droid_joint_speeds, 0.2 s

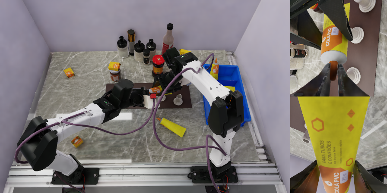R joints 25 109 100 -68 -11 92, 345 -64 162, 12 27 -95, -89 -39 -22, 41. L joints -44 84 55 4 13 52, 312 -16 190, 47 -78 -41, -75 -10 -65, 11. Camera -181 1 957, 53 -1 -85, -1 -100 0

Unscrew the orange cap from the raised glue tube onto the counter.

[0.00, 0.00, 0.00, 0.00, 0.00, 0.00, 1.00, 0.16, 0.08, 0.18, -0.10, 0.18, -1.49, 1.00]
